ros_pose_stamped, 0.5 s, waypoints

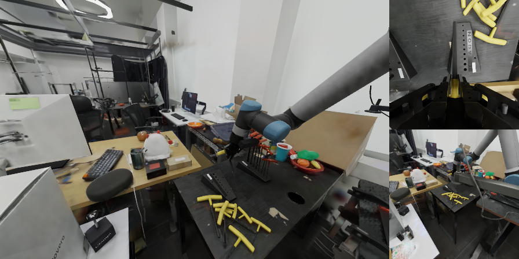R 633 16 203, 24 -4 -97, 31 95 4, 13. Camera 332 527 568, 71 -61 -36, -65 -76 1
pose: {position: {x: 0.6328, y: 0.0160, z: 0.2034}, orientation: {x: 0.158, y: 0.980, z: -0.001, w: 0.124}}
gripper: {position: 0.0126}

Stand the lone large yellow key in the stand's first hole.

pose: {position: {x: 0.7273, y: 0.0274, z: 0.2219}, orientation: {x: 0.105, y: 0.923, z: -0.041, w: 0.369}}
gripper: {position: 0.0003}
